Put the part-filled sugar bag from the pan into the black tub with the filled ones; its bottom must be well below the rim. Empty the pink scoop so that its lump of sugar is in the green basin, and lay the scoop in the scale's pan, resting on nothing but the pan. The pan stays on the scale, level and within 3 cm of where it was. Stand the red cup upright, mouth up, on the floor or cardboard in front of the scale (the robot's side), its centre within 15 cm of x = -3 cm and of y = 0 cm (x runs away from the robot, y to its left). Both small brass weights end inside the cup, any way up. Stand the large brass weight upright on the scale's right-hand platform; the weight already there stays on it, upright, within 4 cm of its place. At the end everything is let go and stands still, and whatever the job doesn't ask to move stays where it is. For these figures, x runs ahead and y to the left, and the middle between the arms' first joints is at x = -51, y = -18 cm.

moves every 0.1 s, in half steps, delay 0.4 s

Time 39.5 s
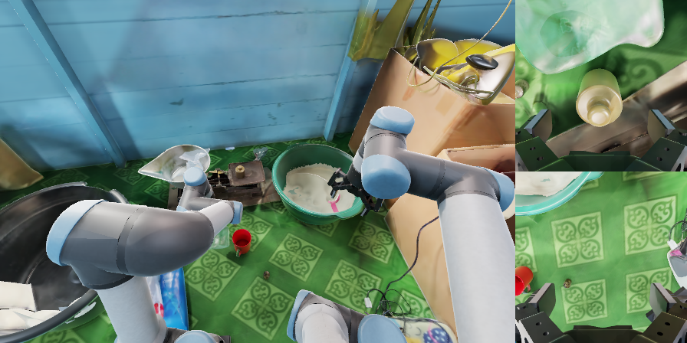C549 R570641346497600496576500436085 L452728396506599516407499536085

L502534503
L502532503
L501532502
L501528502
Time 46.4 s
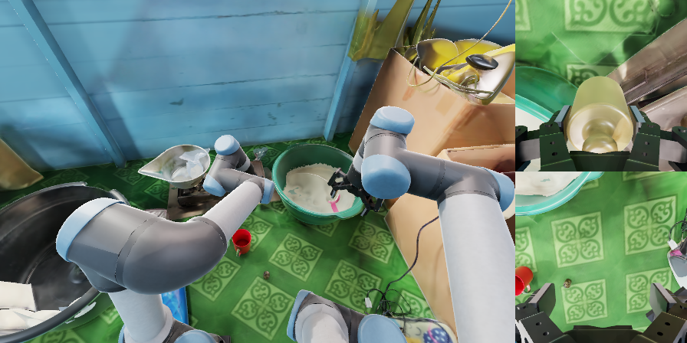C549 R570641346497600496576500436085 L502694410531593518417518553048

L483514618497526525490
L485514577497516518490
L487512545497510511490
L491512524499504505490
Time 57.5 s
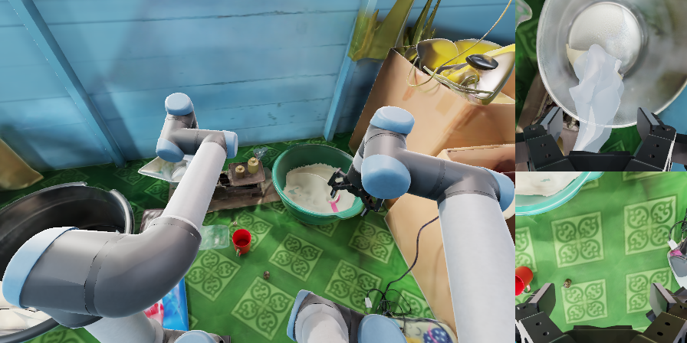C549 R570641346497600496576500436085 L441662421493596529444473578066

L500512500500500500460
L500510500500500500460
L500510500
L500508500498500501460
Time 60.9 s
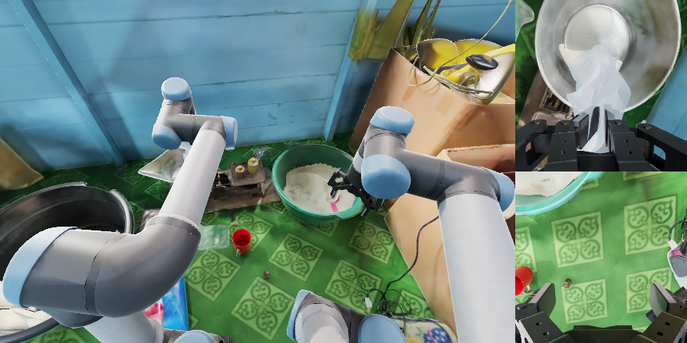C549 R570641346497600496576500436085 L441651422493596527444473579008

L498462501
L498472501
L498480501
L498484501
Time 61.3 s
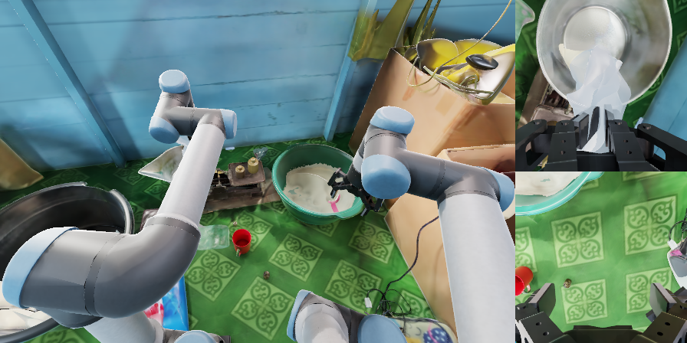C549 R570641346497600496576500436085 L441645422493596527444473579008

L498486501
L500490500
L500494500
hold
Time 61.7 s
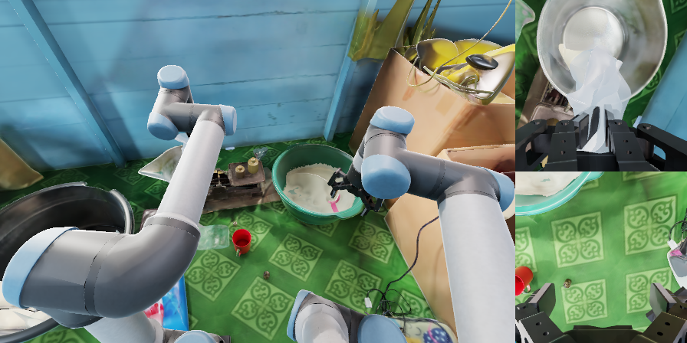C549 R570641346497600496576500436085 L441643422493596528444473579008

hold
hold
hold
hold
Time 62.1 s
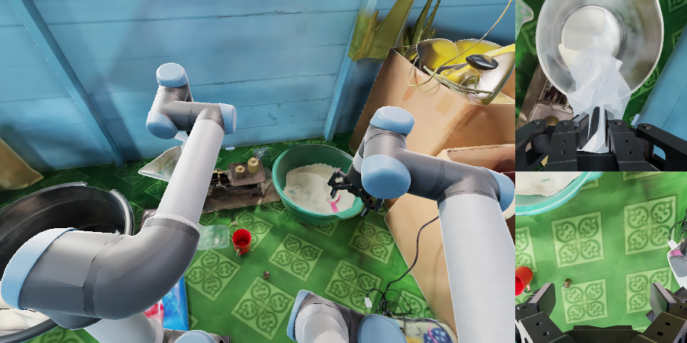C549 R570641346497600496576500436085 L441641422493596529444472578008

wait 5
L450490483505492504492
L331460434518466515492
L191420352534434529492
L213422358531438528492
L276438381525450522492
L235422317530436531492
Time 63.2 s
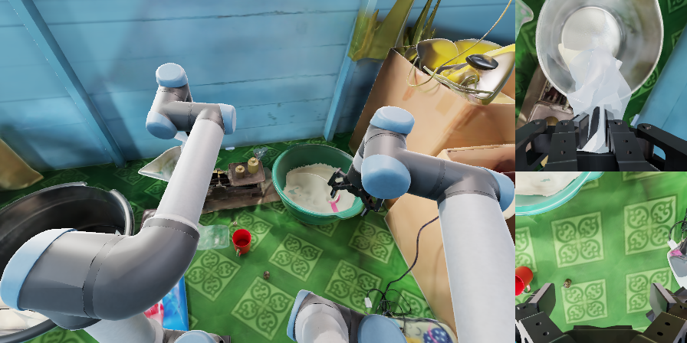C549 R570641346497600496576500436085 L439641421492595529444472578008

L302440353523452523492
L258424289530436531492
L319442331523450523492
L339446333521452523492
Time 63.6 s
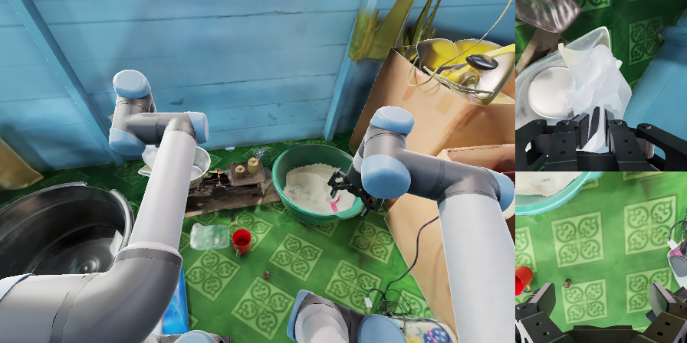C549 R570641346497600496576500436085 L408633407475590536431457559008

L393462380515466517492
L432476422509478511492
L463486454506488506492
L481492476502494503492
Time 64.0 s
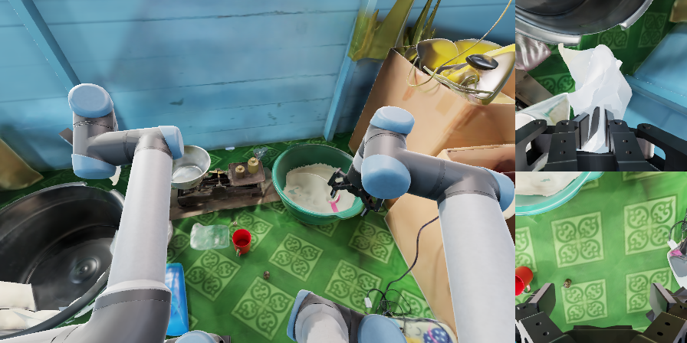C549 R570641346497600496576500436085 L382625386457582538426444537008

L491494489
L494496494
L498498497
hold
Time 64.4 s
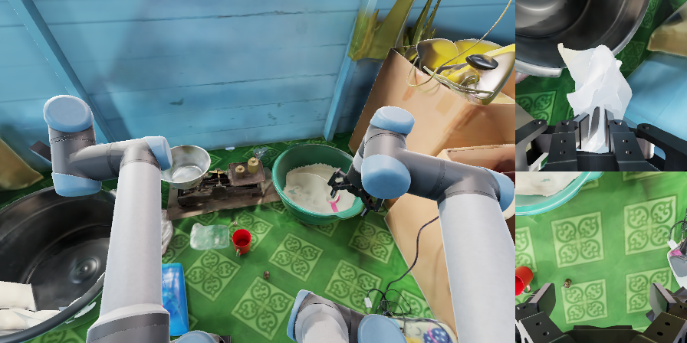C549 R570641346497600496576500436085 L372622375449578536425439526008

hold
L484534505498498497492
L437626508492488484492
L373750495486474469492
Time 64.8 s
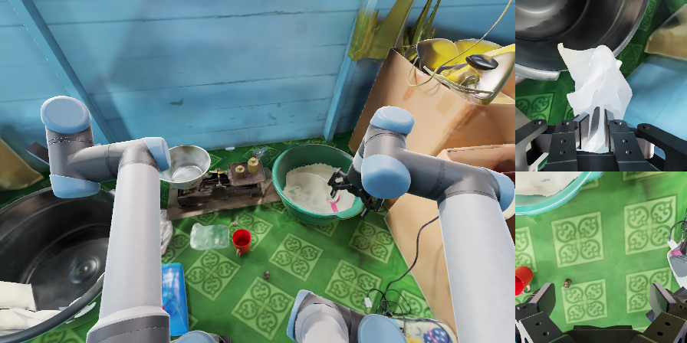C549 R570641346497600496576500436085 L371621374448577536426438525008

L382736494486476469492
L406692491488480477492
L381762458487472466492
L409706462489478474492
L379794419488466461492
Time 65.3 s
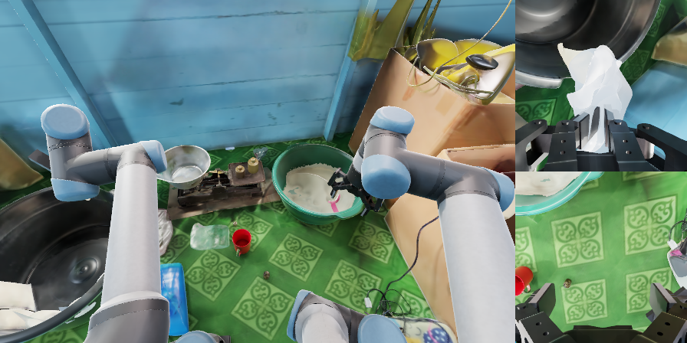C549 R570641346497600496576500436085 L364633374450581532421443523008

L405736429490472468492
L401772398491468461492
L431706418494476471492
L445684421494478475492
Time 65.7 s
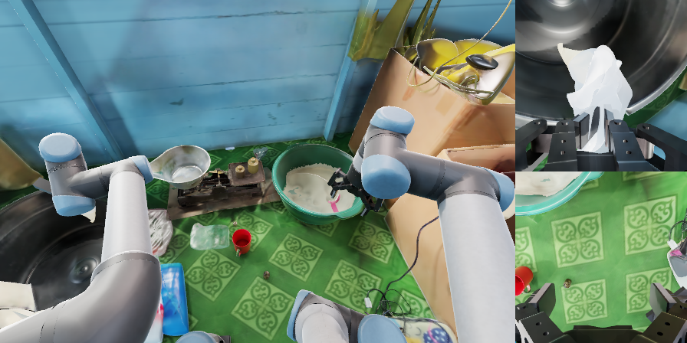C549 R570641346497600496576500436085 L351661371458588522413454517008

L466626444497486483493
L481582465497490488493
L490548480499494494493
L497528490
